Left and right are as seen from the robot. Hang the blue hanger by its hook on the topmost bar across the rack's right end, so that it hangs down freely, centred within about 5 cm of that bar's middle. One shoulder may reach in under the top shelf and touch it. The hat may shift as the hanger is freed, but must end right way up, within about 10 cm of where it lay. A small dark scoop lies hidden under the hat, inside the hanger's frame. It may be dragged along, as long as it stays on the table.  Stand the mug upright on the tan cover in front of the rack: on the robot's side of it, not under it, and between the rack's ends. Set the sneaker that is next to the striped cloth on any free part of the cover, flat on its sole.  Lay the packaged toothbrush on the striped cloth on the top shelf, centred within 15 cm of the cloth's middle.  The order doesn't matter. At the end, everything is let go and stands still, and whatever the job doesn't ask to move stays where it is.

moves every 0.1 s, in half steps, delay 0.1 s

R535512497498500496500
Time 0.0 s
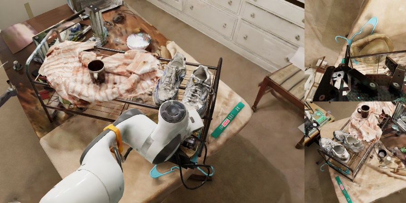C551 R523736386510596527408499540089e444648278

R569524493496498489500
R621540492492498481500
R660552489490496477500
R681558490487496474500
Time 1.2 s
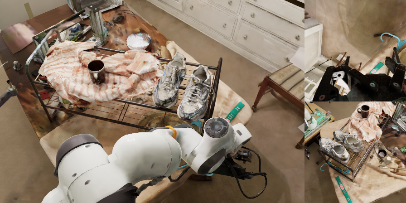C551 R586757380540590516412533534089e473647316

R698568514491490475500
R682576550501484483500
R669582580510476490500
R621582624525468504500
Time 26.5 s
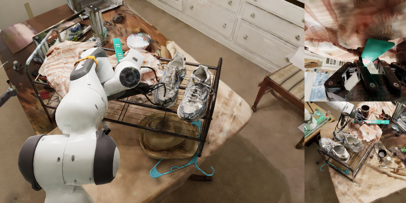C551 R467724477483562576403503476033e454646325

R496502486
R497502488
R498502486
R499502489
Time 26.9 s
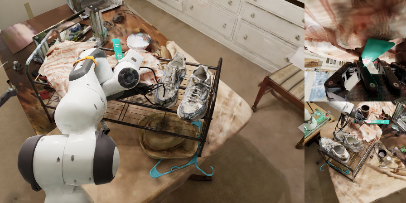C551 R466724477484562576403504476033e454646325

R497500490
R497500495
R496500499
R496500502
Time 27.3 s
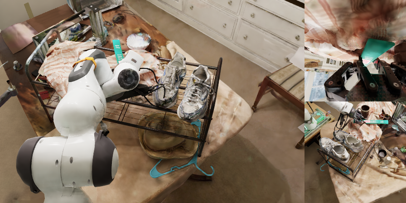C551 R467724475484563576403504476033e454645324

R496500502
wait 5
R498500503499498502519
R499500502499498502519
R499500502499498502519
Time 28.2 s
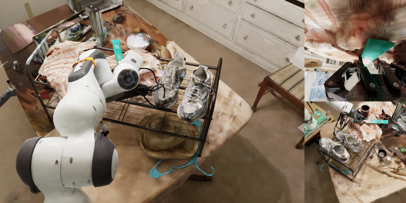C551 R466724475483563576403504475039e454645324

R503498502500500500513
R508498503
R508496503
R508496503
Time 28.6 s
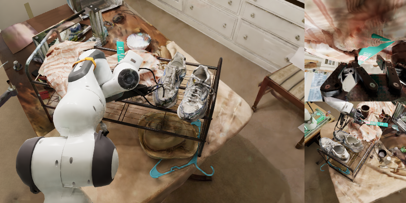C551 R465724475483563576403503475052e454645324

R508498503
R506498502
R503500502
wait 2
R505476491
R506452482
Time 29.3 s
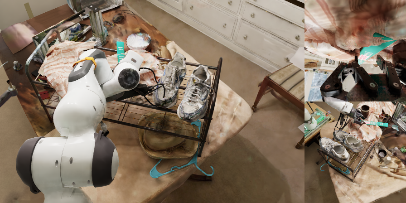C551 R466724475483563576403504475052e454645322

R499418466500498500500
R487394449497496500500
R451380436491490495500
R423380426485486490500
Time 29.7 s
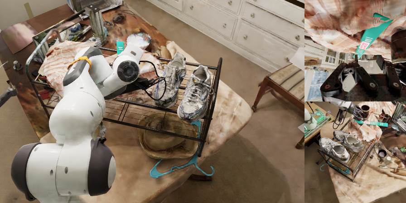C551 R465709473483563575404506473052e452644315

R398386422479484488500
R388390426476484486500
R390402439464492487500
R395412452454502487500
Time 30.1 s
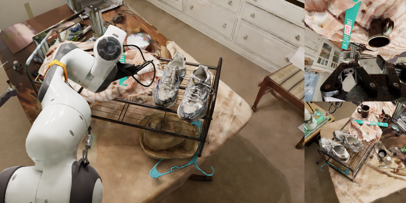C551 R449691462482573566407509464052e447643305

R425454482446520491500
R451492507443532495500
R481534534442544502500
R499560553442550505500
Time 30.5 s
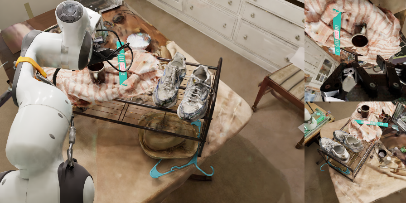C551 R438686456495590544404507475052e445644309

R506570563444550509500
R503570567446550511500
R498556560456542511500
R492544552463534511500
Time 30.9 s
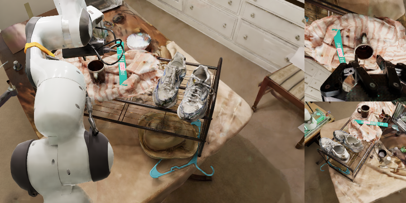C551 R442697461504598519400504500052e452647329

R485524539477520510500
R479508527488510508500
R478498515494504508500
R478492505496500505500
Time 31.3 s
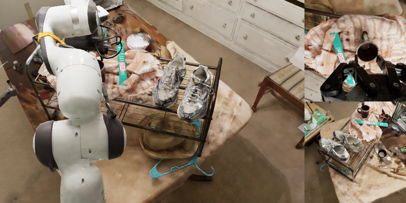C551 R443701466502599510400501510052e457652342

R479494501
R480498499
R483502502
R492504504
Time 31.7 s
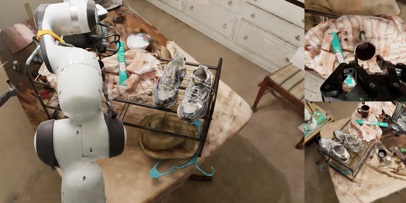C551 R440699466501600509400501509052e457653343

R498504503
hold
hold
hold
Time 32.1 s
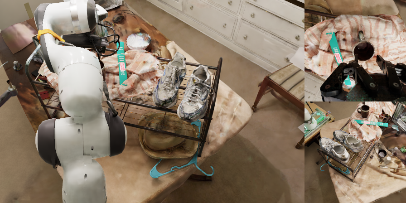C551 R440700467501600509400500509052e457654344

hold
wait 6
R502500497500500500537
R502500497500500500537
R502500497500500500535
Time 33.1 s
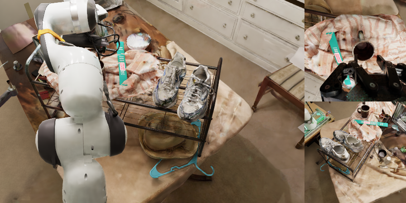C551 R440700467501600509400500509063e457654344

R502500497500500500526
R502500497500500500517
R501500498500500500508
hold
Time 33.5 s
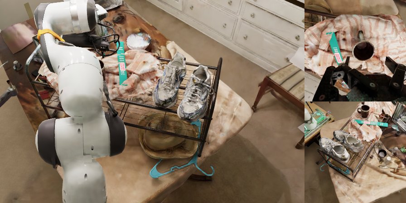C551 R440699467501600509400500509089e457654344

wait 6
R500528500
R502554501
R501576506
R501588511
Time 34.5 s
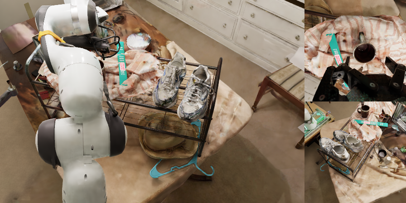C551 R440705466501600507400501509089e457653344

R500586510
R500578510
R498568509
R497560508
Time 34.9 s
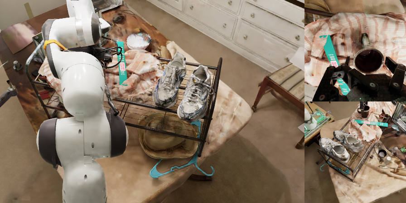C551 R441718467501600506400501509089e458653344

R497538508
R495518506
R494502508
R494496508
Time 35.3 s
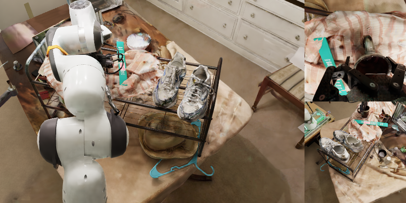C551 R441724467501600506400501509089e458653344

R494494508
R495498506
R495500503
R496502502
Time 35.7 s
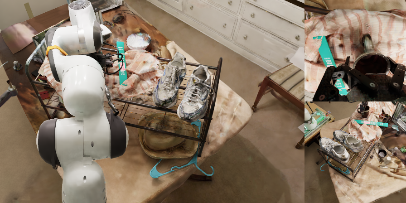C551 R441723468501600509400500509089e458653343

hold
hold
hold
hold
R499500502500500500460
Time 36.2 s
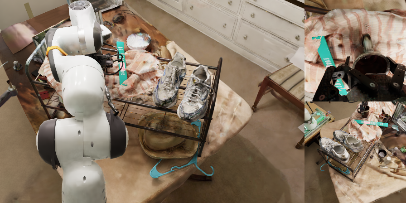C551 R441723468501600509400500509089e458653343

R499500502500500500460
R499500502500500500460
R499500502500500500460
R500500500500500500460
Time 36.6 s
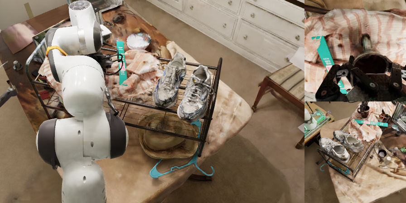C551 R440723468500600509400500509076e458653343

R500500500500500500460
R500500500500500500460
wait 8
R500470500
R500440500
R481420462
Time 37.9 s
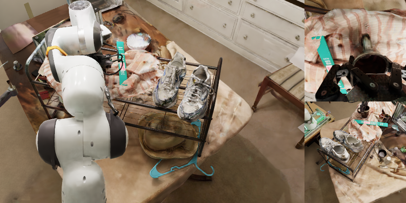C551 R440722468501600509400500509076e457652341

R463408425
R442426377
R429450342
R425478318498498493490
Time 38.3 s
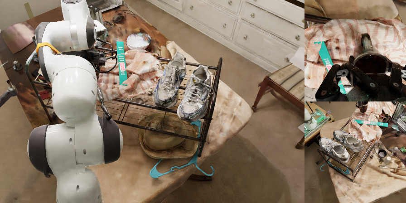C551 R432711458497600509401496509076e453648332

R426496306499498492490
R433524311499500492490
R441548320503500492490
R456594356505500494490
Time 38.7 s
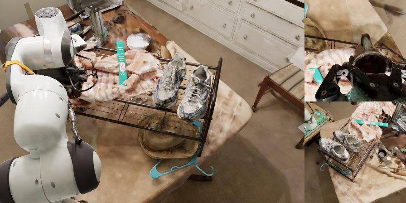C551 R418712431498600506400497509076e444644310

R471630385506500492490
R489662427505500494490
R498680460504500495490
R502684484
